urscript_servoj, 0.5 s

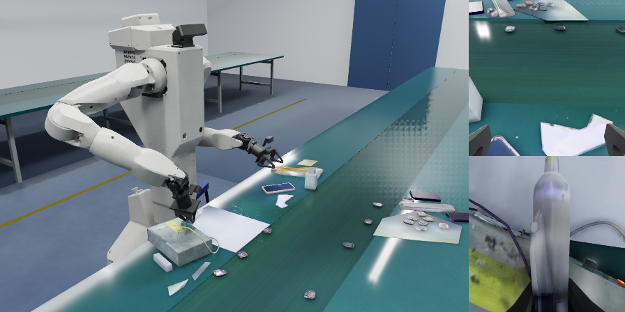R joints -48 -80 84 109 -10 -10 51, 394 -330 101, -5 35 -94, 98 18 2, 23. L joints -30 3 4 -125 5 27 0, 445 263 162, 93 3 -38, 4 -100 0, 89. Camera 1376 -1436 904, -54 77 -34, 82 57 0
servoj([-0.8440, -1.3889, 1.4736, 1.9102, -0.1675, -0.1712, 0.8939]) # right
rq_move(189) # right
servoj([-0.5302, 0.0589, 0.0645, -2.1801, 0.0851, 0.4651, -0.0016]) # left
rq_move(3) # left

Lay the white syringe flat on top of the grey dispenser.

servoj([-0.8311, -1.4350, 1.4859, 1.8693, -0.1432, -0.0733, 0.9084]) # right
rq_move(210) # right
